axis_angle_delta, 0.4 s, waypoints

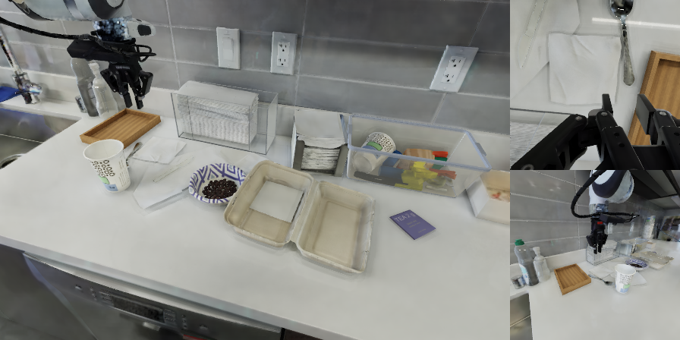R 630 156 149, -1 0 -100, -9 100 0, 30. Camera 37 -372 495, 75 22 -62, 30 -95 2

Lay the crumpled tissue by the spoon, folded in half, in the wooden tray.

position: 2.1 1.1 -11.1; rotation: -0.07 -0.16 -0.98 2.1; gripper: 2.2
